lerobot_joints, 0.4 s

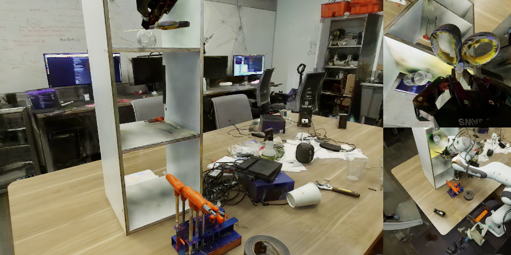R joints -8 0 17 -98 -1 138 -14, 707 113 673, 65 6 -76, -32 93 -20, 20. Camera 80 428 596, 78 -56 -29, -58 -81 -1
{"j1.pos": -7.8, "j2.pos": -0.5, "j3.pos": 17.3, "j4.pos": -97.7, "j5.pos": -1.3, "j6.pos": 138.4, "j7.pos": -14.1, "grip.pos": 25}

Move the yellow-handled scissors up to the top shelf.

{"j1.pos": -2.5, "j2.pos": 30.3, "j3.pos": 16.5, "j4.pos": -57.3, "j5.pos": -12.1, "j6.pos": 127.3, "j7.pos": -9.8, "grip.pos": 0}
